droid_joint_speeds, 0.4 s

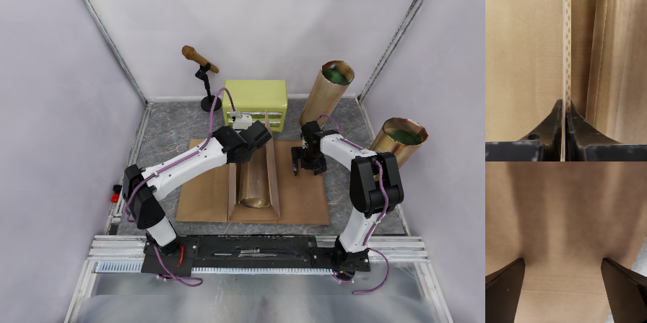R joints 16 110 73 -44 2 12, 333 -202 21, 17 2 -98, 7 -100 -1, 79. L joints -50 98 92 -63 -38 -43, 302 87 190, 64 20 -74, 9 -98 -18, 2. Camera -98 6 853, 49 7 -87, 8 -100 -3

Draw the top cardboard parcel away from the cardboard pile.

[0.00, 0.00, 0.00, 0.00, 0.00, 0.00, 0.05, 0.29, -0.42, -0.45, 0.25, 0.10, 0.34, 1.00]
